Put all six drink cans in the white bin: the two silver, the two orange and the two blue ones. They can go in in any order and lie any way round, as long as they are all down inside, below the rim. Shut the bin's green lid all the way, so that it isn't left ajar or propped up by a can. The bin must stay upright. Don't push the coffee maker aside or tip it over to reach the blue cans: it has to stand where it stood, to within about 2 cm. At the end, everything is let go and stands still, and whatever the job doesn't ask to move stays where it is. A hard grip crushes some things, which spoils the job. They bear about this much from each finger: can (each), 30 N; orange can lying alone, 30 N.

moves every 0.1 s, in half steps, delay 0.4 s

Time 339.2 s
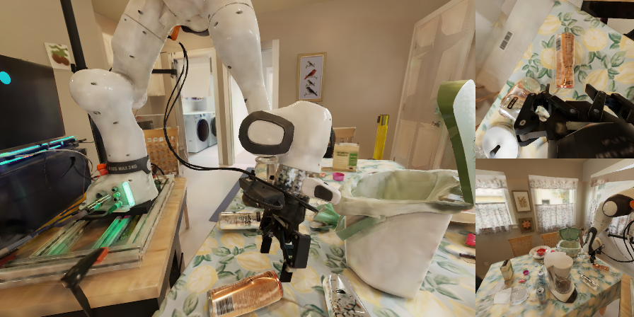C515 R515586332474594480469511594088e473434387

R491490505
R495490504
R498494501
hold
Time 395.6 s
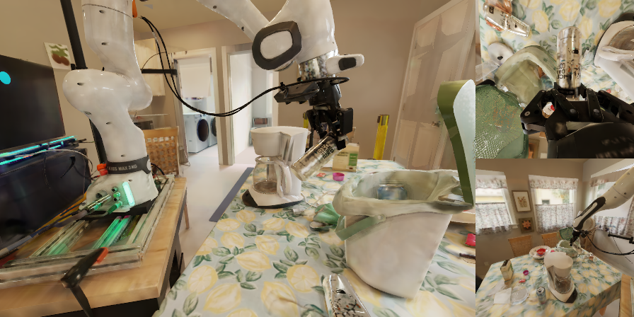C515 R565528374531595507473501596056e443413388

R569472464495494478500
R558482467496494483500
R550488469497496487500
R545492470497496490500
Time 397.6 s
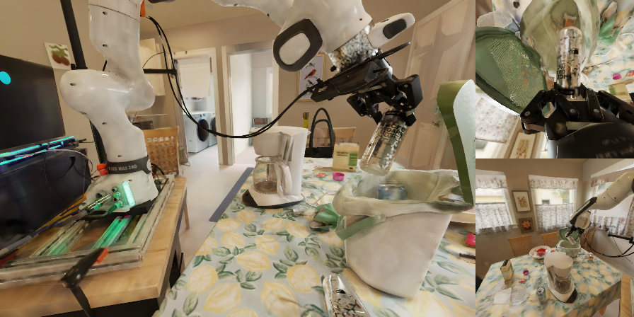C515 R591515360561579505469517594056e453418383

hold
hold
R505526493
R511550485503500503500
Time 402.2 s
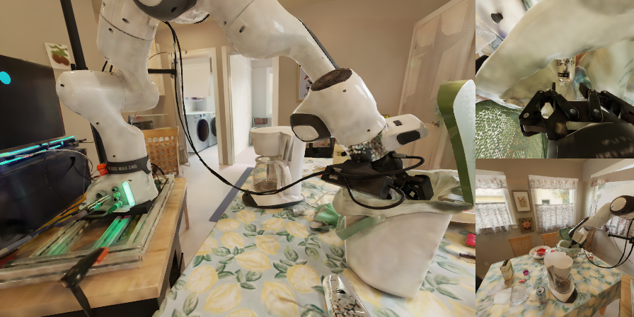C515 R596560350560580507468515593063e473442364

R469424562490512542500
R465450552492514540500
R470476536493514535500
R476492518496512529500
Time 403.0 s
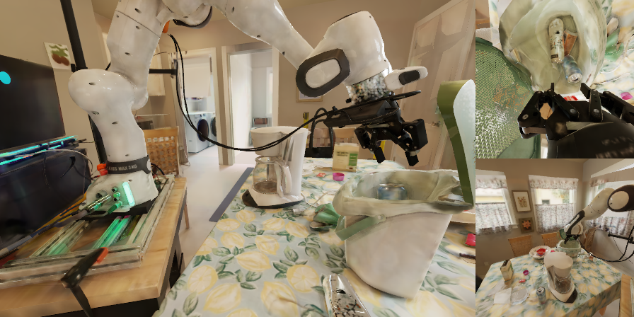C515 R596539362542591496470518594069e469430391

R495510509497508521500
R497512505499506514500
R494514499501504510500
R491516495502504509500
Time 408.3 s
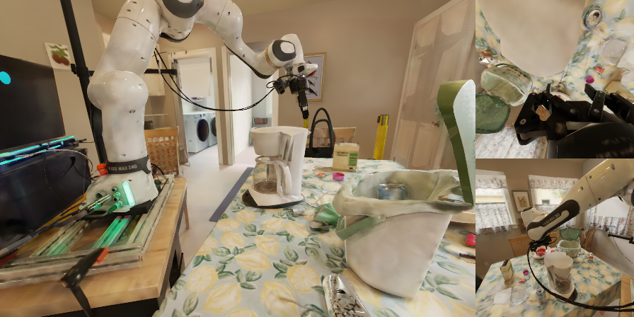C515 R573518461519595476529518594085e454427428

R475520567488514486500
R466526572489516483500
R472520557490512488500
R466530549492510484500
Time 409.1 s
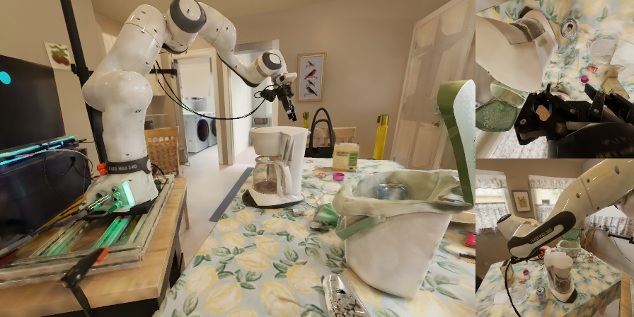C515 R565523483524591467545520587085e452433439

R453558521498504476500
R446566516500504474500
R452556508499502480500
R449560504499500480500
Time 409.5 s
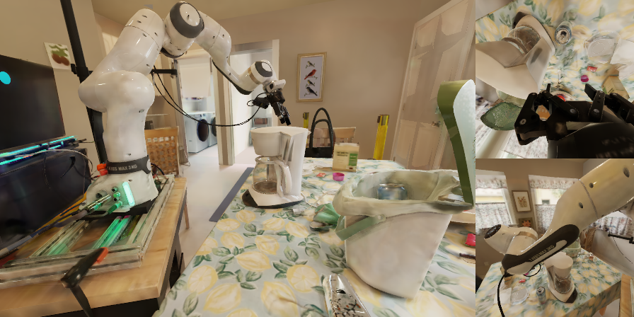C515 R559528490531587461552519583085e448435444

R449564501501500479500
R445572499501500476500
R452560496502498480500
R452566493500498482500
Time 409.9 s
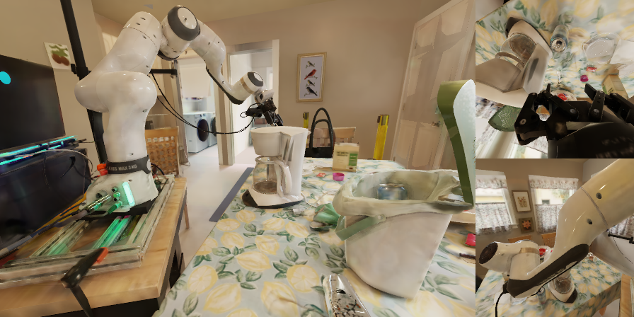C515 R553537494539582458556515581085e443436448

R457564489500498482500
R460564486502498483500
R463558487503496485500
R471550487503496487500
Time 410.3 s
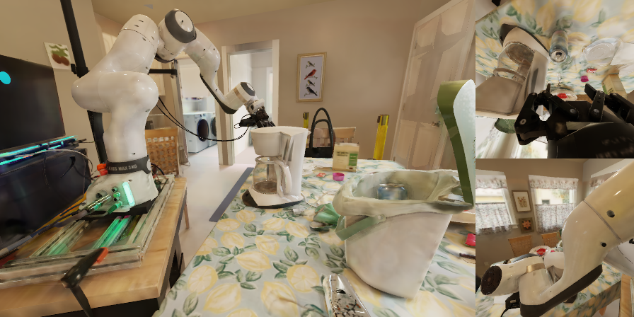C515 R546546495547577457559509581085e438437452

R480542485502496490500
R486534486502496493500
R491528486501496494500
R493522488
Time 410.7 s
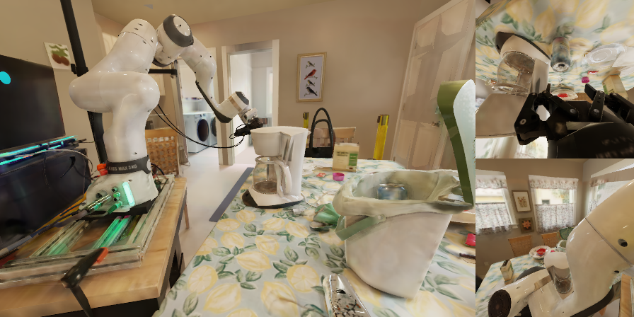C515 R541555494553573457560504580085e434439456

R491520489
R491520492502496496500
R490520491502496496500
R490516491
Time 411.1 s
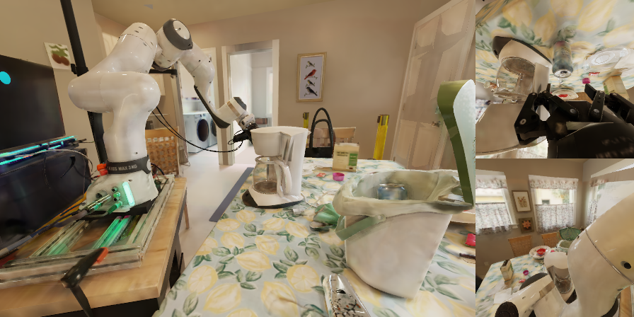C515 R539561493555571457560502580085e433442458

R491512492
R492506494
R492502494
R495500494
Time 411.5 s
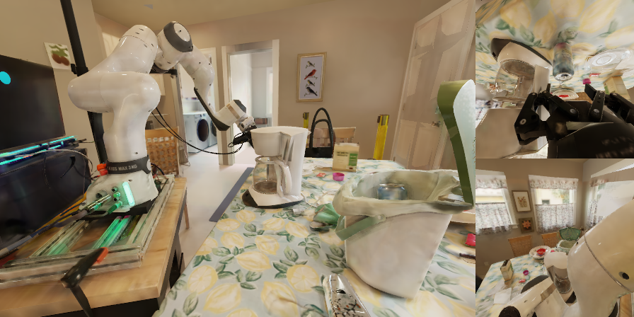C515 R539564493556571457560501580085e432443459

R493500495
R492500494
R492500494
R495498497
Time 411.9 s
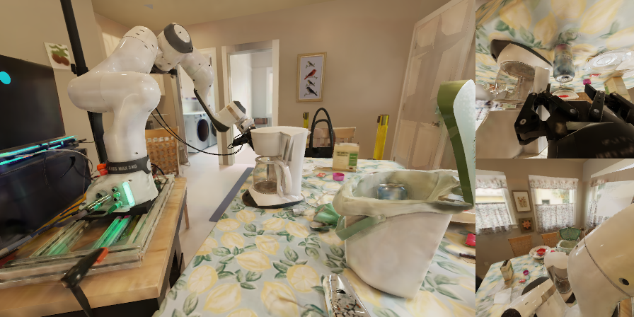C515 R539565492557570457560501580085e432444460

R497498497
hold
hold
hold
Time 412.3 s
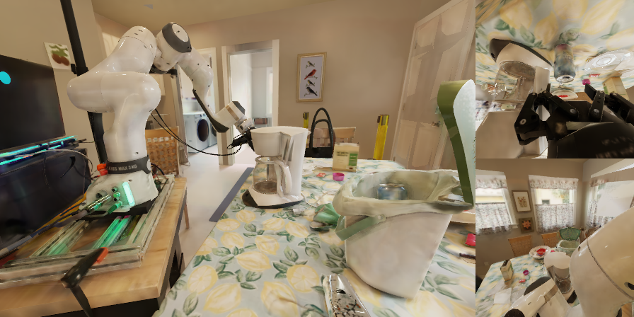C515 R538565492558570458558500581085e431444460

hold
hold
hold
hold
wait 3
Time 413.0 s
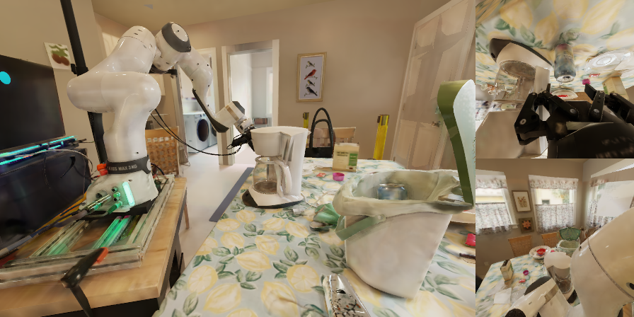C515 R538565492558570458558500581085e430443460

hold
R509516498
R519532495
R525546492
R528556493
R526560494
R526556500
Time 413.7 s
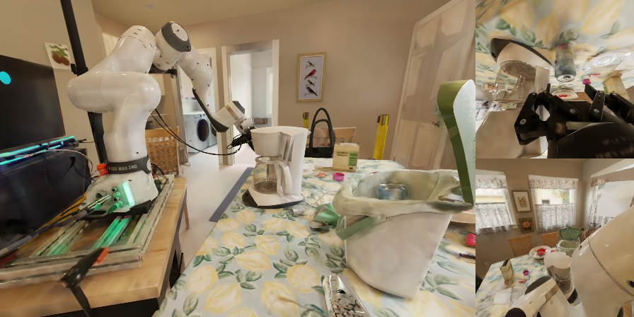C515 R538565491558570458558500581085e431443460

R522542508
R520538512
R520534512
R519530513
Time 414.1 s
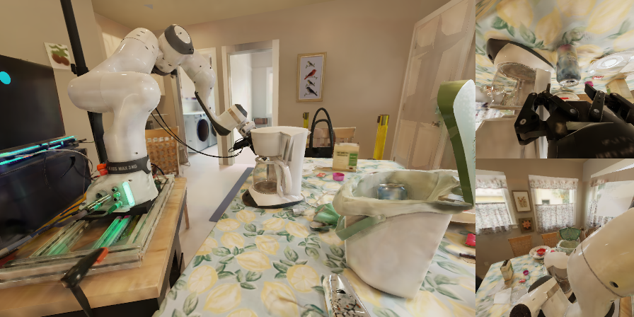C515 R540570488557571458559501581085e433446461

R517532512
R516532510
R515534508
R514532507
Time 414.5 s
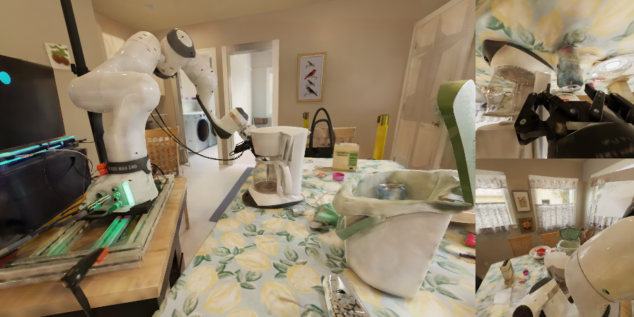C515 R541574487557571458558501581085e434449462

R513526510
R512522511
R513514513
R512510514
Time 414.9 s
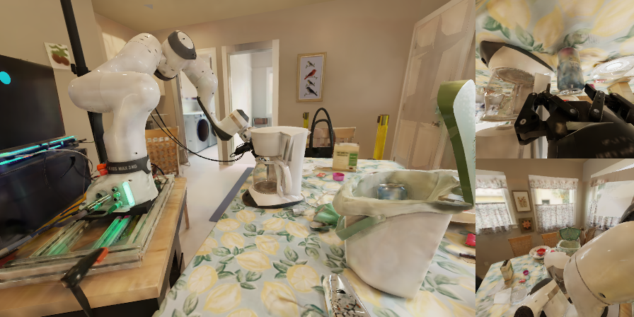C515 R542576487557571458558501581085e435450463

R512510514500500497479
R512510511500500497479
R512510511500500497482
R512510511500500497492
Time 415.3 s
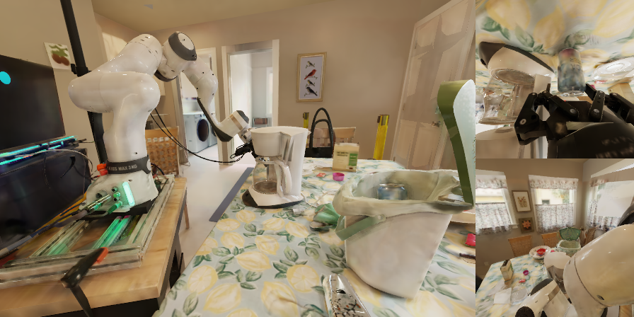C515 R542577486557571458558501581085e435451463

R512512511
R510512509
R508510506
R505510503
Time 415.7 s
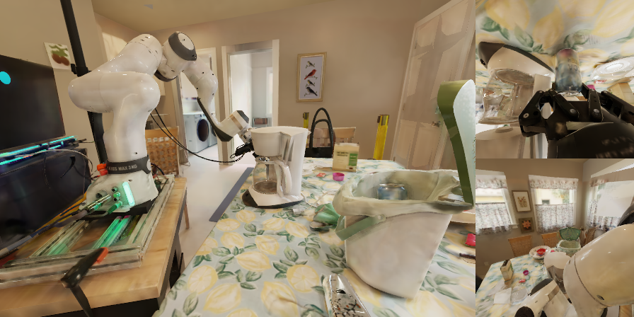C515 R542577487557571458558501581064e435451463

R504508502
R502508499
R502508499
R500508497
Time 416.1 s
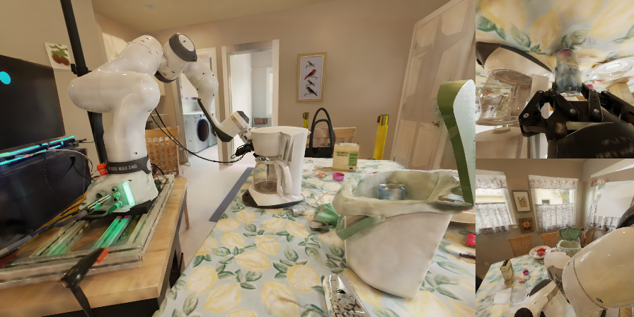C515 R543577488558570459558500582064e435452464

R499508498
R497508497
R497508497
R497508497
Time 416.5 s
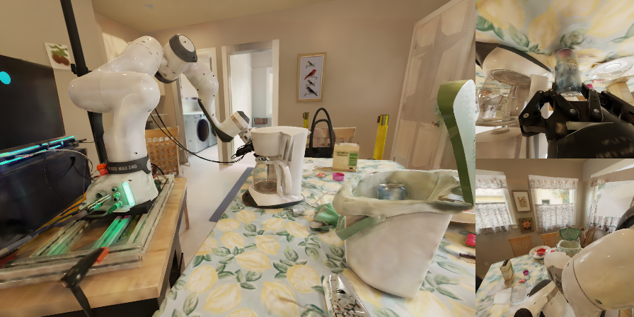C515 R544577488559570459558500582064e435452464

R497508497
R497508497
R497508497
R502478499
R504450502
R518414503497502503500
R529380504493500504500
R540350501489500506500
R546338498488498507500
R552336493488498510500
R557340487486498512500
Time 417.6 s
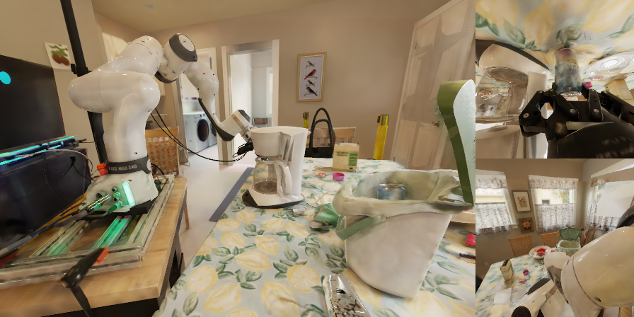C515 R546573489559569459558499581064e435451463

R561346480486496514500
R563350476484496516500
R565354472484494516500
R565356469484494518500
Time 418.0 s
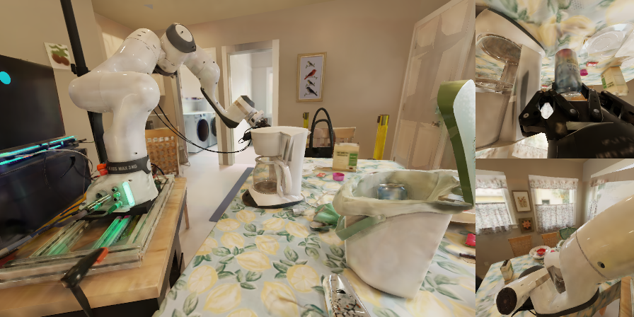C515 R556552491560567456557502582064e436445459

R566360461484492521500
R565362453484492521500
R563368438485488526500
R561374426484486531500
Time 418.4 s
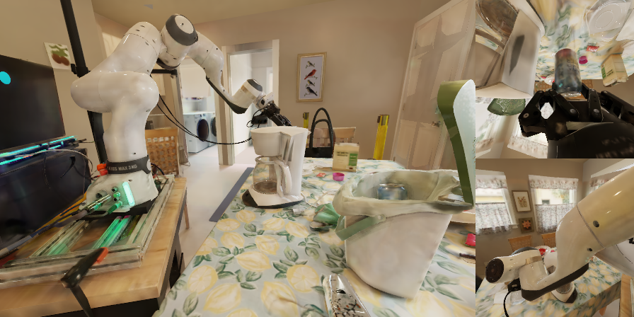C515 R568532489559566453555509583064e441440454

R544398419488484533500
R532418416490484535500
R516434416493484535500
R501454439495488528500
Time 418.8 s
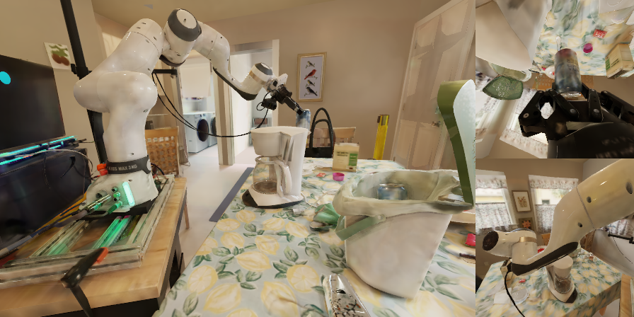C515 R580513482556566451550520584064e446439449

R493462438497488528500
R488468429497486531500
R488470417497482534500
R485474429499486527500
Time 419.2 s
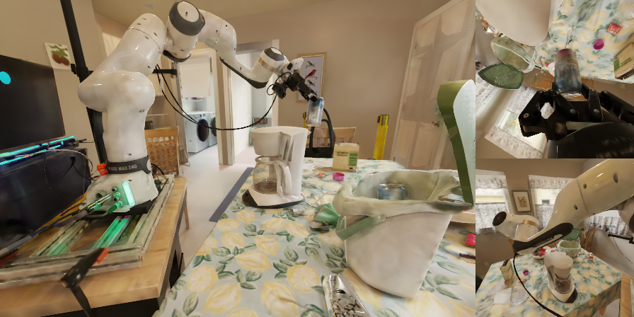C515 R589502470551570450542530586064e452436443

R480480423500484528500
R472486419502482530500
R469492409503480534500
R470492426503484529500
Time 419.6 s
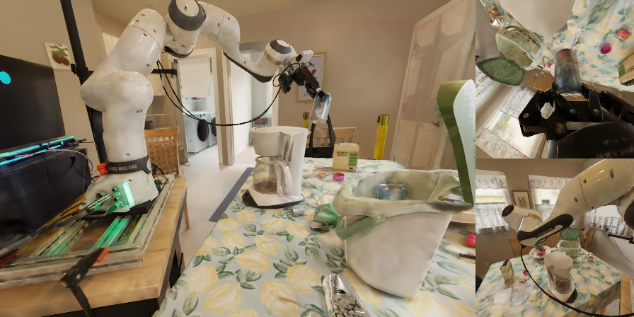C515 R591498460546574451533537587064e454434438

R469496425506482529500
R466500424506480529500
R464504416507476530500
R465500433508480525500
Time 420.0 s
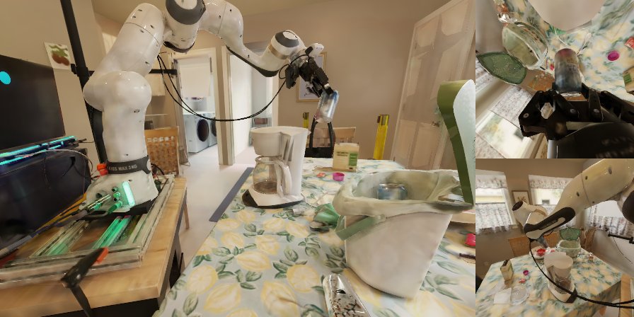C515 R593497448541578452524541588064e455431433

R467502432509480524500
R465506430509478524500
R463510421509476526500
R466508437508478522500
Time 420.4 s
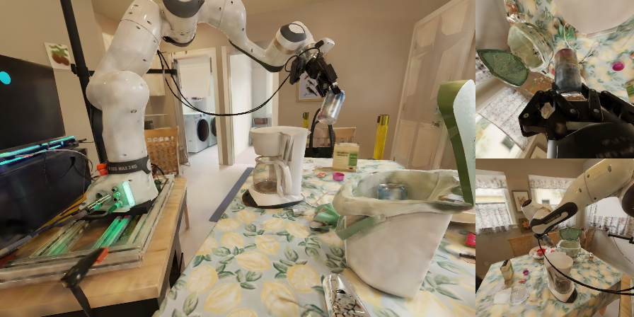C515 R592498435534582454513544589064e456428427

R466508434509478521500
R466510434511476522500
R464512426512474524500
R467508442511478519500
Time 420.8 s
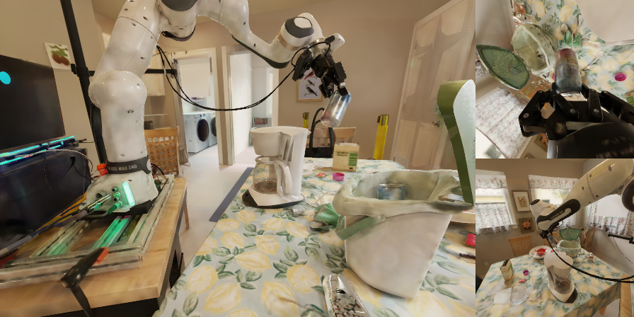C515 R591500424528586458502544590064e457425422

R467508439510478518500
R466510437511476519500
R465516430512472521500
R470510445511478517500
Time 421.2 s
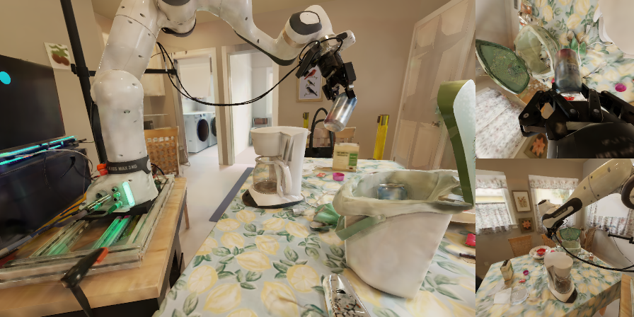C515 R589503412523589461491541591064e457424417

R470510439510476515500
R470512439511474517500
R469516432513470518500
R472508448512476514500
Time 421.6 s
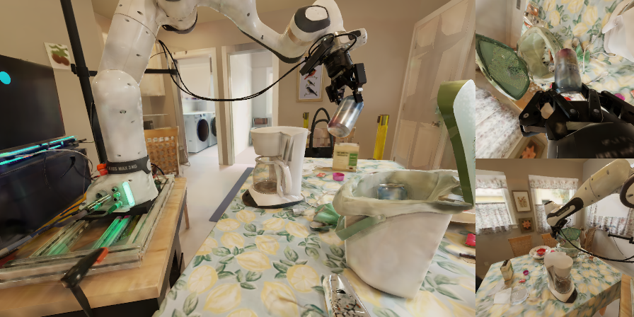C515 R588507401517592465480538590064e459423413

R475510442512476514500
R477514441512474514500
R478520433513470515500
R482514447510474512500
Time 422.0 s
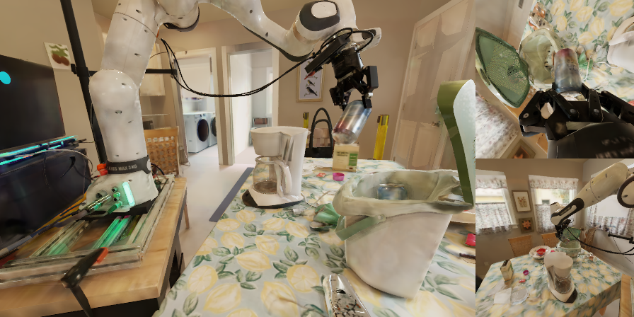C515 R586510389513594469468533589064e460423409

R487520443510474509500
R493522448509474508500
R497524450509474508500
R498520454508478506500
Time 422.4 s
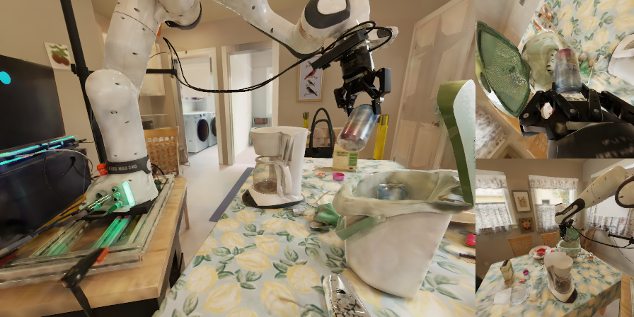C515 R584513378509596474457528586064e462424404

R505516465507482505500
R509510474504484502500
R514506483504486502500
R514504488503488500500
